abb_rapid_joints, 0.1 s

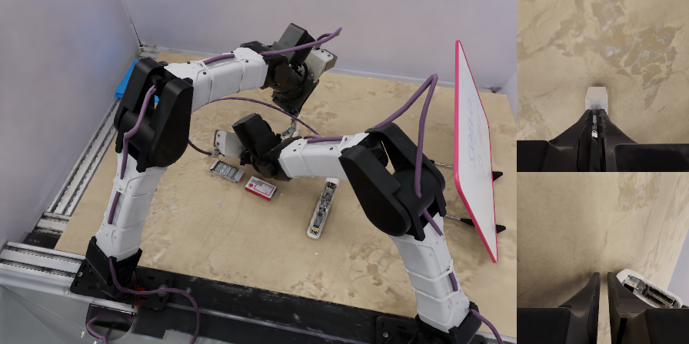R joints 53 131 86 1 26 -54, 409 67 20, 72 23 -65, 67 -1 74, 7. L joints -32 127 108 -33 2 3, 468 13 93, 49 -35 -80, -58 -81 0, 5. Camera -123 1 711, 54 10 -84, 18 -98 0
T_ROB_R: MoveAbsJ [53.1,131.2,85.7,0.6,26.3,-54.4], vmax, fine, tool0;
T_ROB_R: g_MoveTo 7.3;
T_ROB_L: MoveAbsJ [-31.7,127.0,108.0,-33.4,2.0,3.3], vmax, fine, tool0;
T_ROB_L: g_MoveTo 4.5;

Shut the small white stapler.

T_ROB_R: g_MoveTo 6.7;
T_ROB_L: MoveAbsJ [-31.6,124.8,102.7,-31.9,2.0,3.5], vmax, fine, tool0;
T_ROB_L: g_MoveTo 4.2;
